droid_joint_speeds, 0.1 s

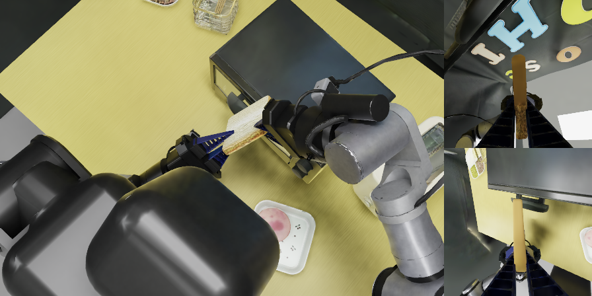R joints -70 -37 35 -105 -87 84 -20, 337 61 316, 1 59 -81, 5 -81 -59, 15. L joints 10 30 -46 -94 31 -64 -24, 304 101 258, 84 -30 46, -4 81 59, 15. Camera 75 -67 1178, 21 18 -96, 65 -76 0

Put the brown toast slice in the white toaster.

[0.00, 0.00, 0.00, 0.00, 0.00, 0.00, 0.00, 1.00, 0.04, 0.03, -0.01, 0.02, -0.01, -0.05, -0.01, 0.54]
